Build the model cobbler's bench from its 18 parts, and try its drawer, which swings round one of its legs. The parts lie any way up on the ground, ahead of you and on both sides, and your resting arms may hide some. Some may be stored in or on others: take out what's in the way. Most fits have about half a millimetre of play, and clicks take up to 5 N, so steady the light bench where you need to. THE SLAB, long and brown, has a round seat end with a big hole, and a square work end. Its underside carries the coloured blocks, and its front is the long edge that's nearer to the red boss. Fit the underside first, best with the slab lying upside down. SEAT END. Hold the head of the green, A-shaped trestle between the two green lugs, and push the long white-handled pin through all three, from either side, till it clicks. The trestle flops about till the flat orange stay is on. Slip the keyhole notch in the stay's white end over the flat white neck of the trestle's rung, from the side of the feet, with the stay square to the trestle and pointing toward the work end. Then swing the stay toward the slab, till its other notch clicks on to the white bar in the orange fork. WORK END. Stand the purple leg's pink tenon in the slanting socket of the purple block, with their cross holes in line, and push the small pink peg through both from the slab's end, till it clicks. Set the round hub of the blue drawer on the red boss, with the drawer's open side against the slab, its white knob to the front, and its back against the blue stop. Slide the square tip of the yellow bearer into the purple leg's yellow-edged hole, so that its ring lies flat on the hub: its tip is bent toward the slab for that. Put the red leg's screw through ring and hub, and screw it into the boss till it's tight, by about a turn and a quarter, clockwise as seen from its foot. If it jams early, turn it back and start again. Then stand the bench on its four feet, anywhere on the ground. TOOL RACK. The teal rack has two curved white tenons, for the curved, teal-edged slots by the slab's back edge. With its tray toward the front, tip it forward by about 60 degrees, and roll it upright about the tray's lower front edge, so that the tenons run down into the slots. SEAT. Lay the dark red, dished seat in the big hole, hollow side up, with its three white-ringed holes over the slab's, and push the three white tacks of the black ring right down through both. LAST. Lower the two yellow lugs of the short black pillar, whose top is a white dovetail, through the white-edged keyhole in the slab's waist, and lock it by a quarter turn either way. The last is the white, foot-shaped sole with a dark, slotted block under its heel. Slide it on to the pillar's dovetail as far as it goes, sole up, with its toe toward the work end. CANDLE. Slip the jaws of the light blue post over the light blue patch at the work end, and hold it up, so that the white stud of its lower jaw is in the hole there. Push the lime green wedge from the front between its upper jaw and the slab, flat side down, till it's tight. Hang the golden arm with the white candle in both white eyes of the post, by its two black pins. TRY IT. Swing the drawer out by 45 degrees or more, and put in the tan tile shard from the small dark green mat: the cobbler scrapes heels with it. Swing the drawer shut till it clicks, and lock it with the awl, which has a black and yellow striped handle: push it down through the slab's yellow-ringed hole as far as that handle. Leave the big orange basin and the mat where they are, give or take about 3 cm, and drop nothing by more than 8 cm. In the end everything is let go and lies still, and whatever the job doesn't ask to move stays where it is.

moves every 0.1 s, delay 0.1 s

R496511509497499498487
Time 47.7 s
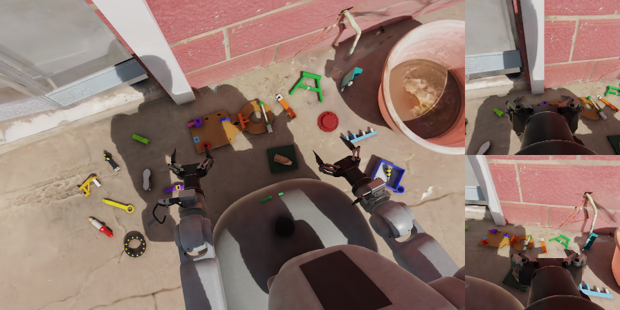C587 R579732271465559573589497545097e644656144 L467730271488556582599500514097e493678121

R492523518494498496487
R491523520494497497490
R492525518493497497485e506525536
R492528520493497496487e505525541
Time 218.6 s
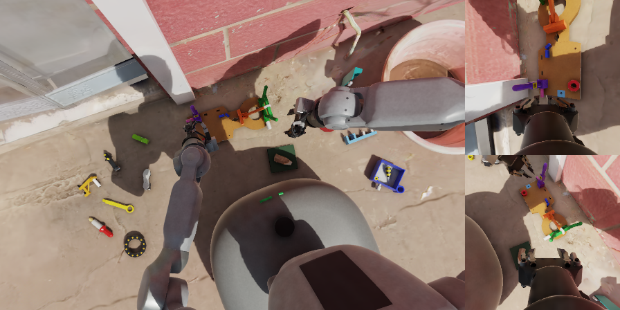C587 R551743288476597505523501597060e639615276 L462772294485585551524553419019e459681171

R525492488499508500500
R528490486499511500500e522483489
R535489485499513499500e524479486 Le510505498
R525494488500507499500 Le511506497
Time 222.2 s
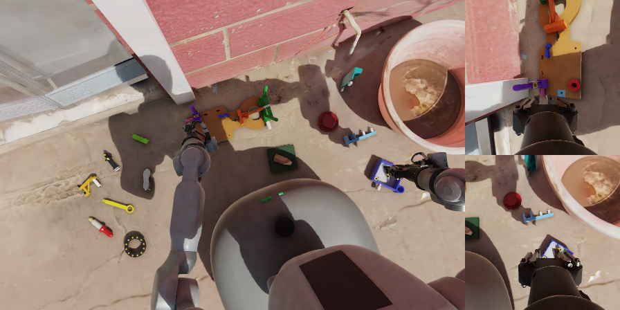C587 R644756250498598519600501509032e686604214 L462772294484585551524553419019e466684169

R519513490498505499493 Le505502500
R515512492499505499493 Le505502500
R516511492499505499494
R512509494500504499500
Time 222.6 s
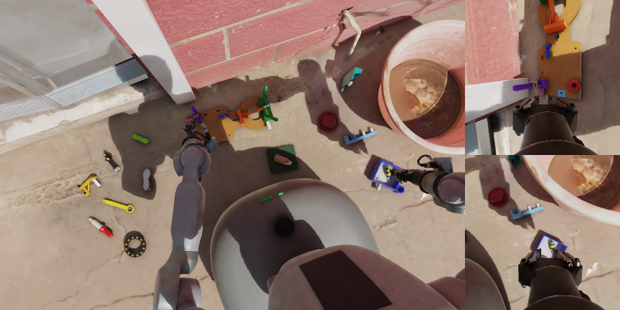C587 R652761246500599517600500499026e685604218 L462772294485585551524553419019e467685169

R511507495
R508506494499501500500
R508505494499502500500
R508505495499502499500
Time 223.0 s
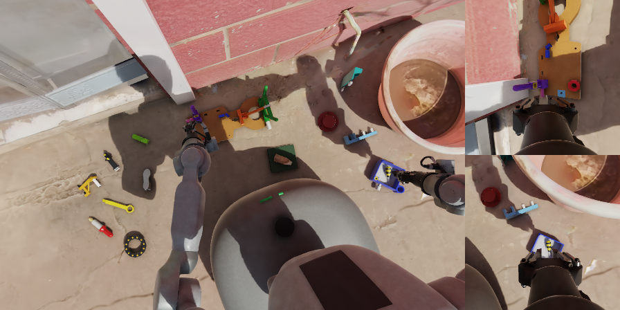C587 R655764245501598518600500496025e684604222 L462772294485585551524553419019e467685169

R507505495499502499500
R506505496
R505504496499501500500
R503502497
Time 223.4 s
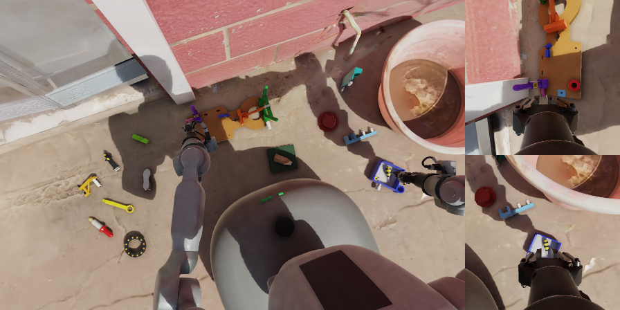C587 R657765244502599517600499493025e683605226 L461772294484585551524553419019e467685169

R502500498
R501500497
hold
hold
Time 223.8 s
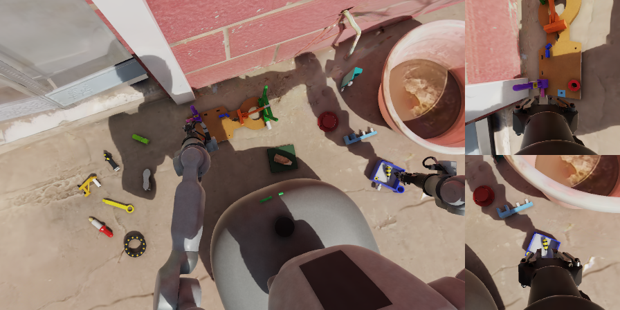C587 R657766244502599516600499493025e683605227 L462772294484585551524553419019e467685169

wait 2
R499499500500496498500
R497498501500493496500
R493497502499491496500
R493497502498490496500
R495498503499495498500
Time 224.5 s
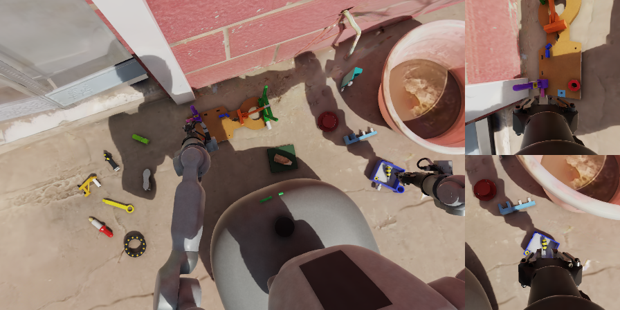C587 R657765244507599516600492505025e682605228 L462772294484585551524553419019e467685169

R495499503
R497500501
R498500501
hold
